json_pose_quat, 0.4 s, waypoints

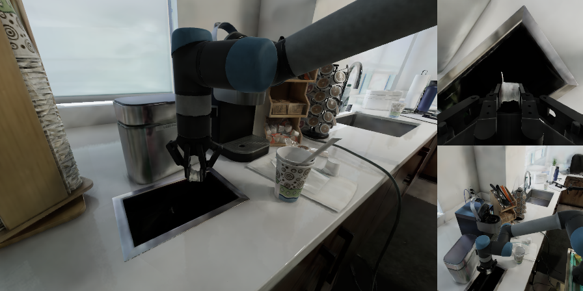R 612 316 62, 0 0 -100, -64 -77 0, 24. Camera 279 493 305, 74 -54 -40, -58 -81 3
{"arm": {"position": [0.612, 0.316, 0.062], "rotation": [0.002, 0.940, -0.341, 0.000], "gripper": 0.024}}

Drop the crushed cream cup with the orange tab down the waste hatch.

{"arm": {"position": [0.614, 0.318, 0.059], "rotation": [0.000, 0.940, -0.342, 0.001], "gripper": 0.023}}
